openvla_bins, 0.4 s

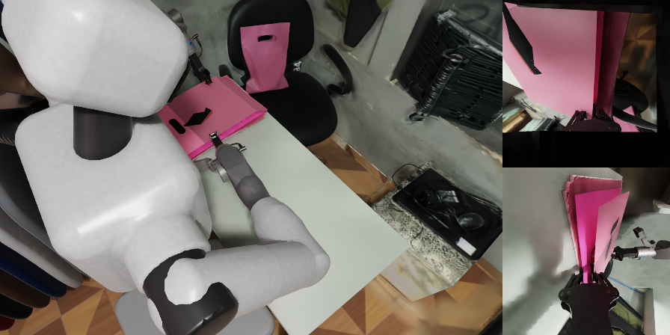R -120 -90 1080, -28 -35 89, -37 -82 -44, 19. L -158 -305 1228, 42 69 58, -57 -30 77, 11. Camera 869, 0 -57 -82

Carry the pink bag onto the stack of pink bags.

148 141 105 128 128 128 89 126 124 125 128 127 129 92
